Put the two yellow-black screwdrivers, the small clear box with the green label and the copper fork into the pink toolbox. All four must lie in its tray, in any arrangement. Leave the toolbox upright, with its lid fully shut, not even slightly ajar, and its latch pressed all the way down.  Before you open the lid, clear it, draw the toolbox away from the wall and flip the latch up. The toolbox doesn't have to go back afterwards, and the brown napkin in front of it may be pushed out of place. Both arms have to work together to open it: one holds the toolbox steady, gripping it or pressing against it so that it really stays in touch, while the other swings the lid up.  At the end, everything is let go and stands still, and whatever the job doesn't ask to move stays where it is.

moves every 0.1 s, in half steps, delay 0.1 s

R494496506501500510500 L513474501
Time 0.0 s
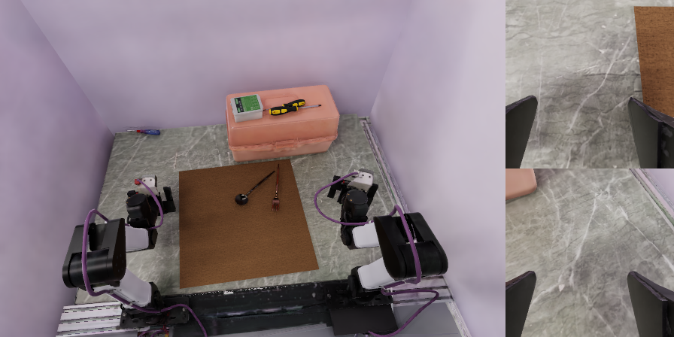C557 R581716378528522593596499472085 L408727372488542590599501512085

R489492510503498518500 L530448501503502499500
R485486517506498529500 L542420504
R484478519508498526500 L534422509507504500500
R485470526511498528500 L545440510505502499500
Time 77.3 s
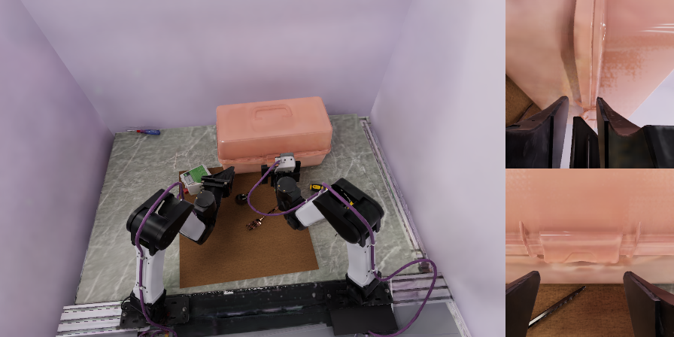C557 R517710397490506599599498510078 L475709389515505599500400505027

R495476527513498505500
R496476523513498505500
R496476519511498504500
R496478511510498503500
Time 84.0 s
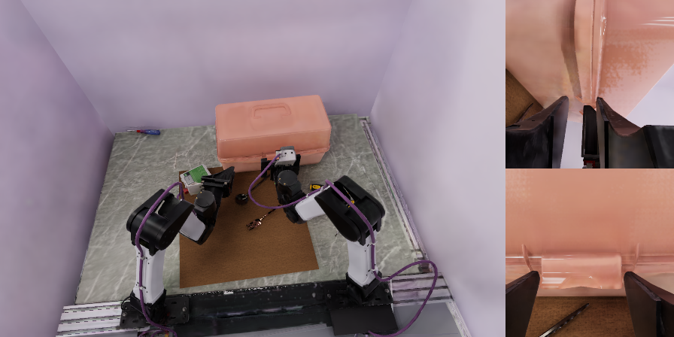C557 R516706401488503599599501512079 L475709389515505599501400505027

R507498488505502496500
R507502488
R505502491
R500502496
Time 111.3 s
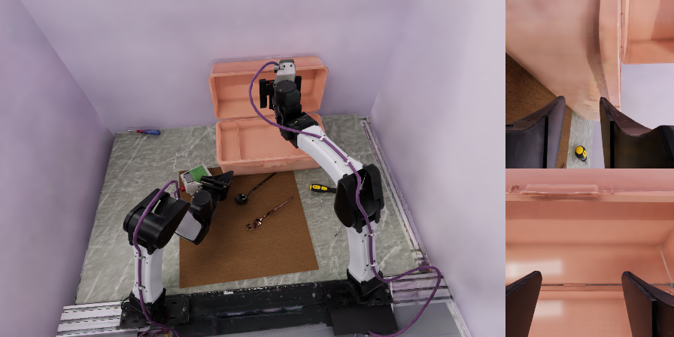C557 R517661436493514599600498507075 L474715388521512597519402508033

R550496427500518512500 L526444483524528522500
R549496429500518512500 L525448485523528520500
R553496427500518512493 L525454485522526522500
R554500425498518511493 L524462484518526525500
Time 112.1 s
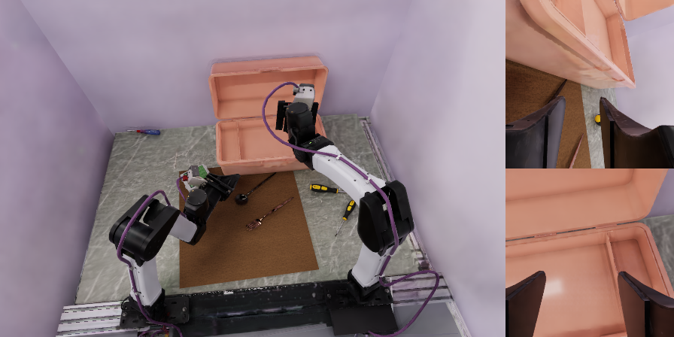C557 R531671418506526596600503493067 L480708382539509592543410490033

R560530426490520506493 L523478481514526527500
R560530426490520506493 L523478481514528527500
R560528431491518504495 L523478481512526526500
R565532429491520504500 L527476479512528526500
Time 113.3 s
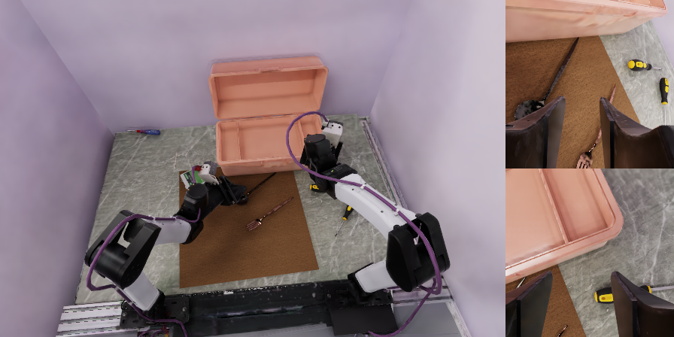C557 R551691391522548585596506472055 L486708372559523578571439465033

R563544433488518500494 L539464486517528522500
R561544432488518500494 L538466483518530525500
R557542436489516498500 L536466486516526521500
R558544434488518500500 L537466485517528522500
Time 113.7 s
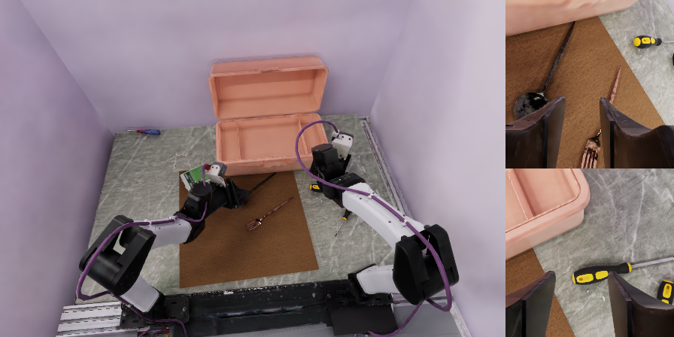C557 R559697382527554580594505465049 L489709368563530572575452454033

R558546434488518500500 L538468483516530524500
R552542440488516500500 L536468486514526520500
R552546436487514499495 L538470483516528521500
R551548435487514502495 L538472479516530524500
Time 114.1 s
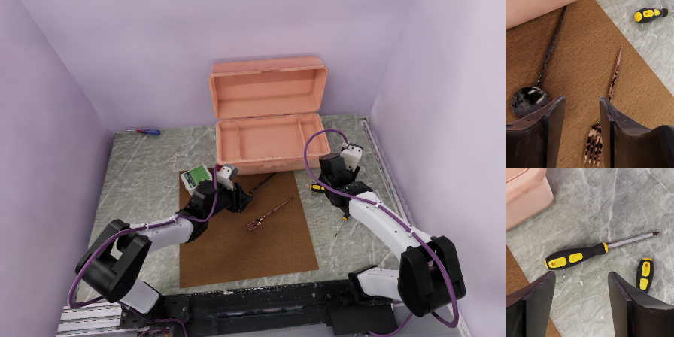C557 R565703374532559574591503458049 L492710364566537566575465444033

R544546442488510500500 L535472484515526518500
R546552439487510502500 L537472480516528521500
R543556439487510502500 L537474480518528525500
R534546450490508501500 L533470487515522518500
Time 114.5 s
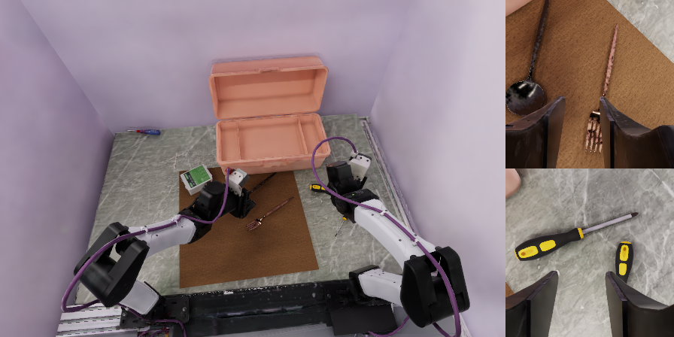C557 R572709367536564568588501453045 L495711359567545559572478434033

R529556455493506500500 L537476485516524521500
R521556464 L533482487516522521500
R520552470 L530480492516518516500
R516538481 L531490495513514510500
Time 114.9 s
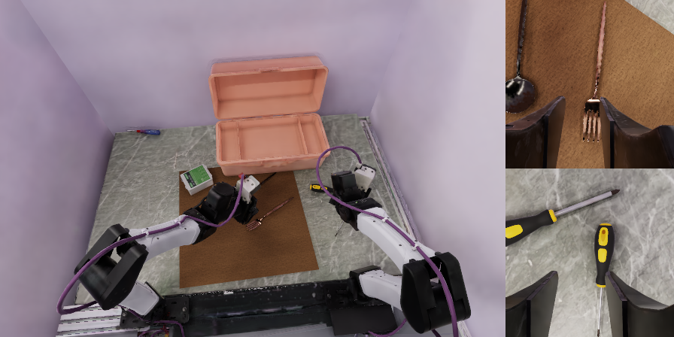C557 R576717360538568562586498449045 L498713354567552552565491425033

R508516498509500501500 L525500501510508503500
R507512500510498499500 L525502505507504500500
R508512498507498500500 L525508505505504499500
R509512496505498499500 L525512505505504496500
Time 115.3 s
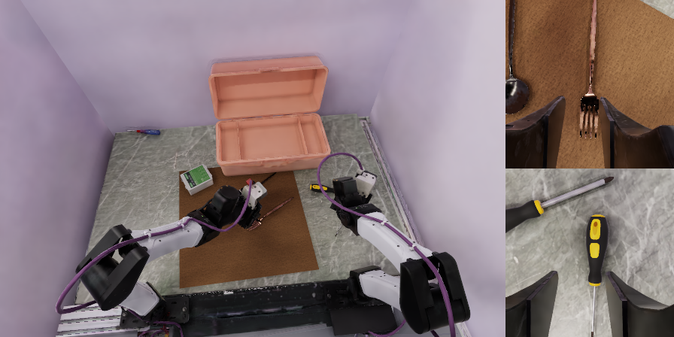C557 R577721359538569562586499448045 L499715352566555551562498421033

R508510495505498499500 L524510507505502496500
R508510495507496497500 L522508506504502493500
R507512492505496496500 L523508504504502493500
R509512493505496496500 L523508504504502493500
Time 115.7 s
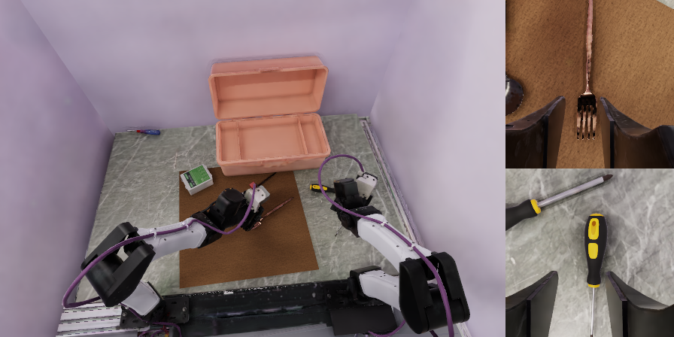C557 R578723358538569562585500448045 L500718351566556550561500421033

R508506495505498496500 L522506506504502493500
R507504497505498496500 L521500508502502492500
R507502497505498496500 L518496509502500492500
R507504497505498496500 L517494510503500490500
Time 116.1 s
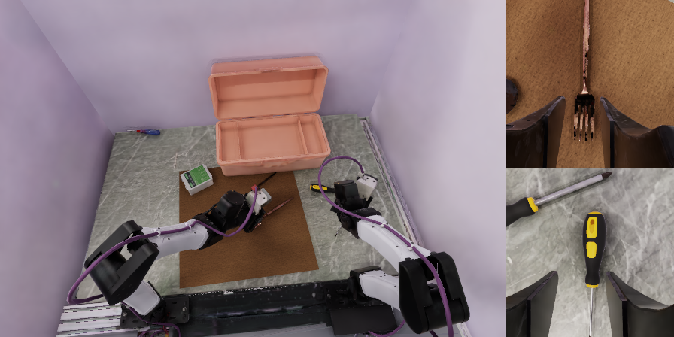C557 R578723358538568562585500448045 L501720350565557550560501420033

R507504497 L517492510502500489500
R508504495 L518492509502500489500
R508502495 L518494509501500491500
R504496500 L516494507501500491500
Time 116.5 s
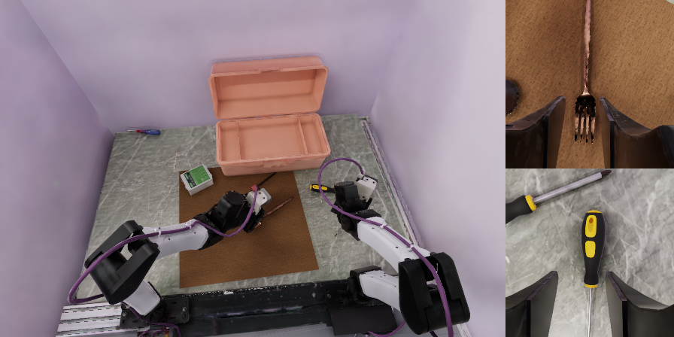C557 R578724357538568563586500449045 L501720351566556551560502420033

R503496502 L513492505500500493500
R503498502 L512488503500502493500
R504500498 L509490501
R504502498 L507492500
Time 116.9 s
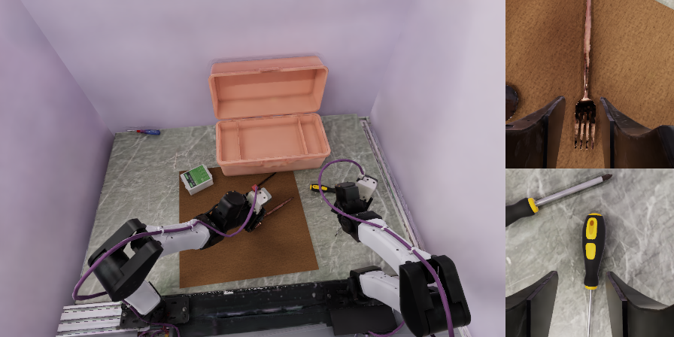C557 R578724358537567565586501450045 L502720351567554551560501420033

R504502498 L504494500
R504502498 L502496501
L501496503
L501496503
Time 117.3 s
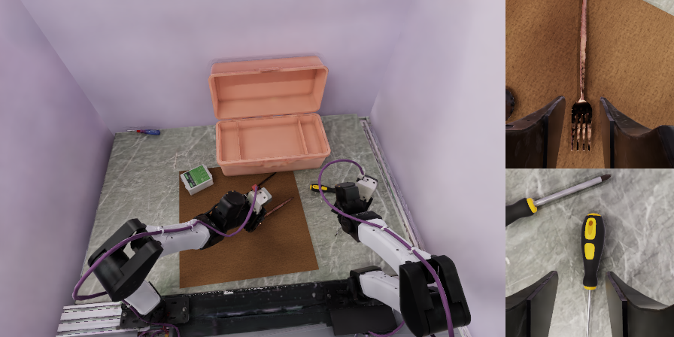C557 R579724358538566565586500449045 L503720351568554550559500420033

L501496503
L501496503
L501496503
hold
hold
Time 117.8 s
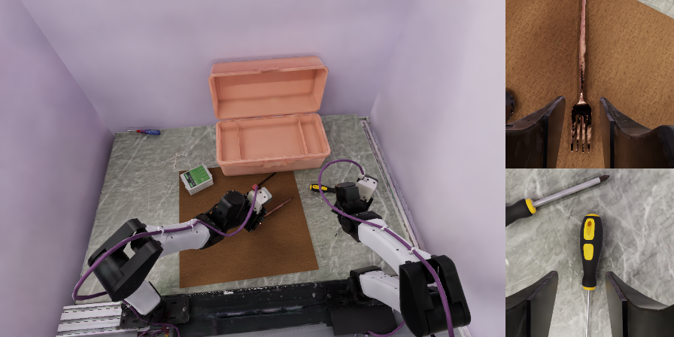C557 R579724358538566564586500449045 L503719351568553550559500419033

hold
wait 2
R515514509497504501500
R533528519497508501500
R534536525497506501500 L509522508
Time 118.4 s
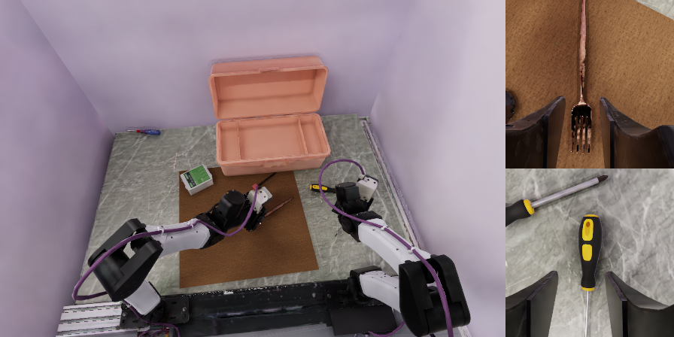C557 R581725358540567563585499447045 L503719351568553550559500419033

R519530530 L518536517
R501516533507492504500 L524548522
R493506535509492505500 L523544523
R494506534509492505500 L522526522505500496500
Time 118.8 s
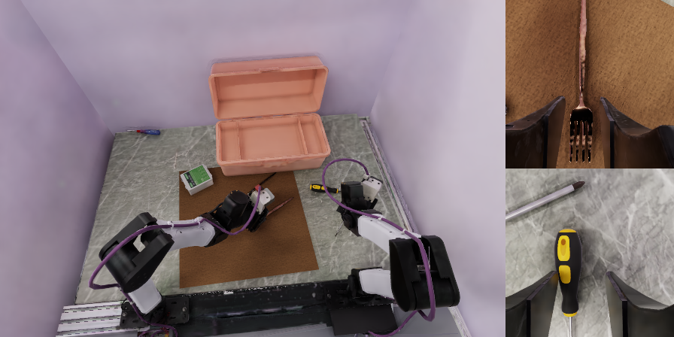C557 R586730360544568559582496443045 L505726352567557548559499420033

R493508528506492506500 L522510522509500493500
R494508526504492505500 L521504519509500493500
R493506524504492505500 L518506517508500495500
R492506521504492505500 L515510514506500494500
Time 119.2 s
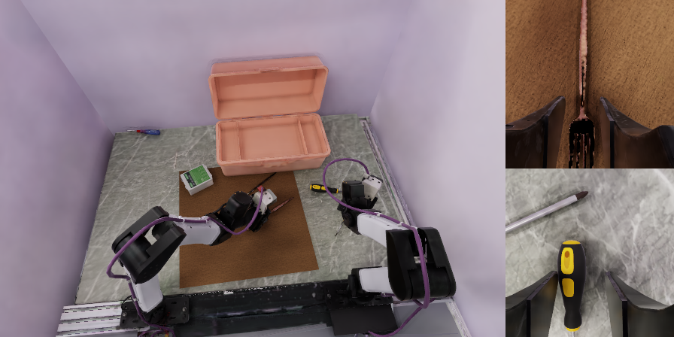C557 R587732362544567560582497444045 L506730354567556549559499420033

R492506521504492505500 L513510513506500494500
R492506521504494505500 L513510510505500496500
R491506518504494505500 L511506509505500496500
R490502517502494504500 L511500509505500496500
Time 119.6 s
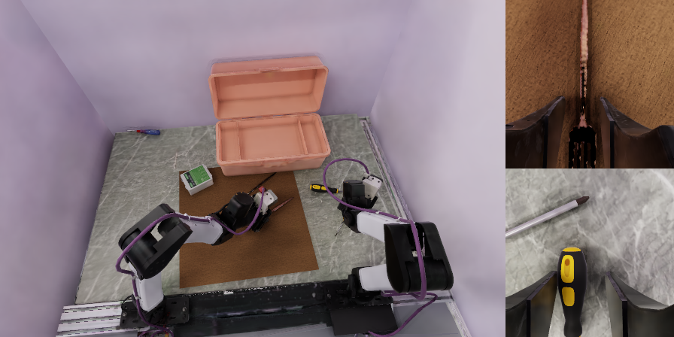C557 R588733363543567560583497444045 L507733355567556549559499420033

R489498514504494505500 L509496508505500496500
R489498514504494505500 L509494508505500496500
R487498513504494505500 L509496505505500496500
R488498512502494504500 L507498504
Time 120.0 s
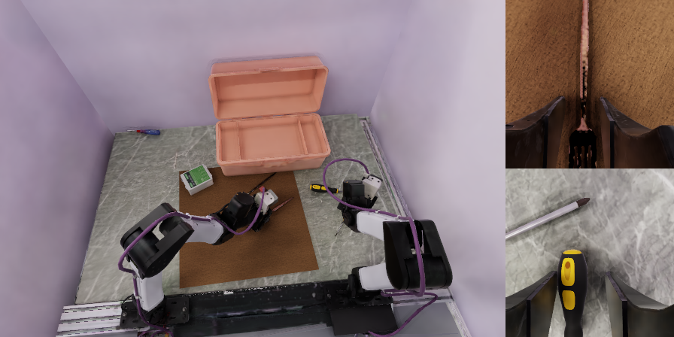C557 R588733364543567561583497444045 L508733356567556549559499420033

R489498510502494504500 L505498503
R493498508
R494498506
R497498505
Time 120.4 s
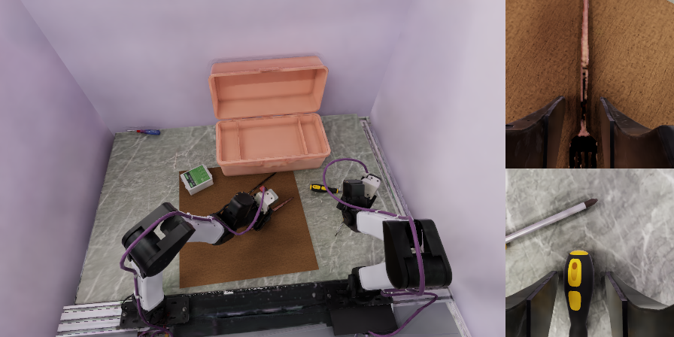C557 R587733365541567562584499446045 L509732356568553550559500419033

L498504496
L497506498
L497506498
L497506498
L497504498
L497504498
L497504498
R502498501500500500460 L497504498499500502467
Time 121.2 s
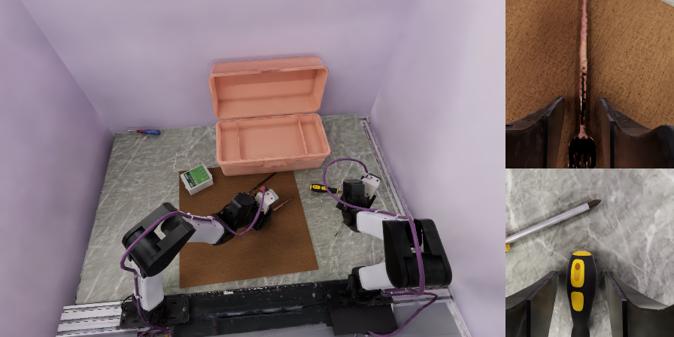C557 R586734365540567563584500446045 L509732356569553550559500419033

R502500501500500500460 L497504498499500502467
R502500501500500500468 L497504498499500502478
R502500501500500500475 L497504498
R502470501500498500475 L497504498
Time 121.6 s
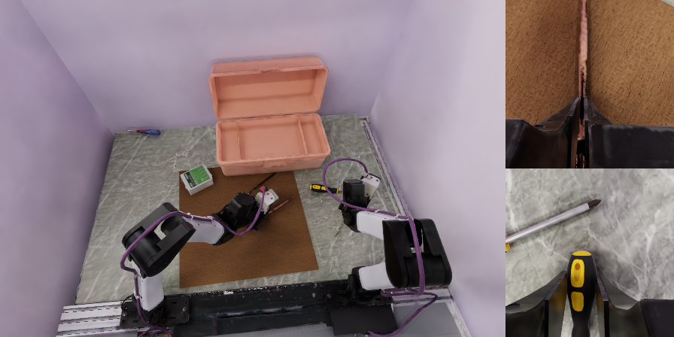C557 R586734365540567563584500446026 L509732356568553550559500419005

R499442502500496500475 L497504498
R495414513500490500490 L497504498
R487396525502486501490 L497504498
R488420521498486499490 L497504498
R476430528491480499490 L497476498
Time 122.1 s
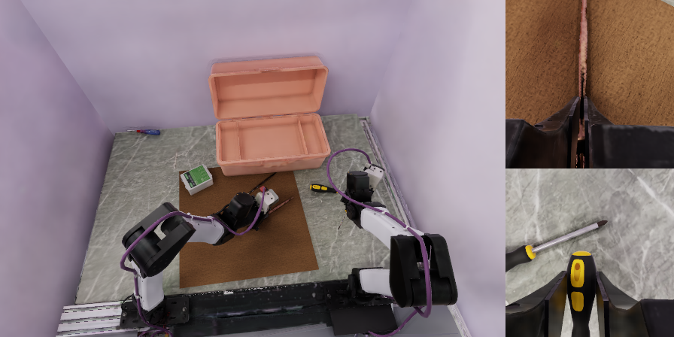C557 R586721369538564567586502450026 L509732356568553550559500419005

R467430541488474500490 L498448499
R455408564491468499490 L498418515501506503496
R449398579494464499490 L503390534503510502496
R440410581491460499490 L513368568511520502496
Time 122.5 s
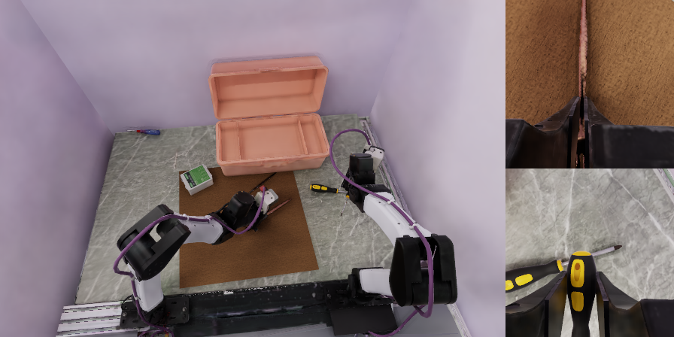C557 R583708379532564570591501458026 L508729355567556548559499419005

R436424581489458498490 L512360589513530501496
R436450576488462500490 L504378586514532504496
R439468571489466498490 L502398571510534506496
R440478566491468499490 L504426551507534509496
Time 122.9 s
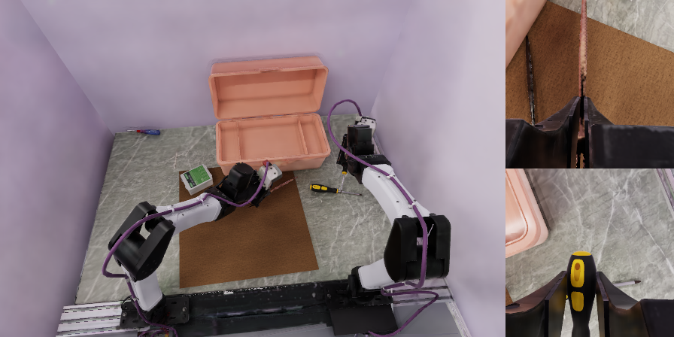C557 R576695394520564574596500473026 L511710370571552547552505415005

R441490567493470500490 L506448548503536511496
R443492573496472500490 L502458555502534508496
R442496577497474501490 L498456562503532507496
R441500579497474501490 L497460563504530505496
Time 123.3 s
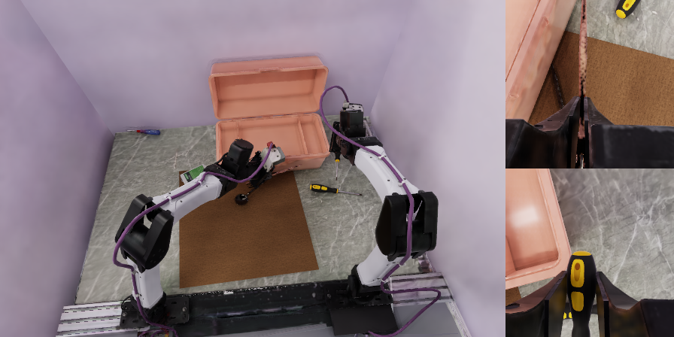C557 R570695406512566574599499485026 L512701380575554539541509409005

R441500579499474502490 L499464564504528505496
R441500579499474502490 L501470561504528505496
R440500578501476503490 L497484559502526504496
R438500577502476501490 L494492557502524504496
